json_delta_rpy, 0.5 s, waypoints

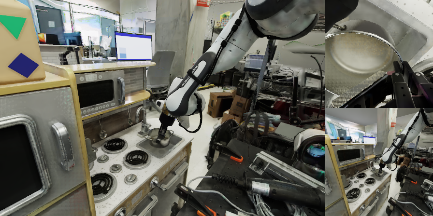R 653 -117 60, 24 15 -96, -56 83 -1, 7. Camera 202 413 511, 59 -72 -36, -76 -65 5

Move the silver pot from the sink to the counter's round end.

{"arm": {"position": {"x": 38.9, "y": -151.5, "z": 11.1}, "rotation": {"roll": -2.7, "pitch": -1.0, "yaw": -32.7}, "grip": 0.00}}
